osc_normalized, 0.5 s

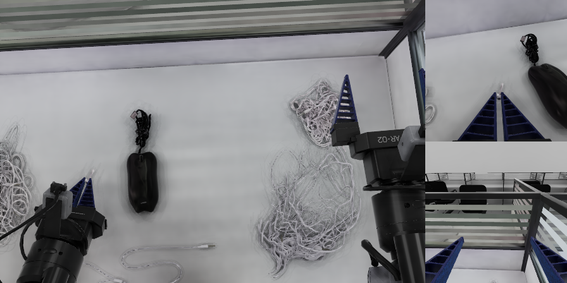R 400 -237 314, 100 3 -4, 3 -100 0, 103. L 314 244 35, 83 -18 -52, -21 -98 0, 10. Camera 191 15 1023, 19 -1 -98, -6 -100 0

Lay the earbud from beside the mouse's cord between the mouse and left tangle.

[0.000, 0.000, 0.000, 0.000, 0.000, 0.000, -1.00, 0.000, 0.009, -0.103, 0.000, 0.000, 0.002, 0.43]
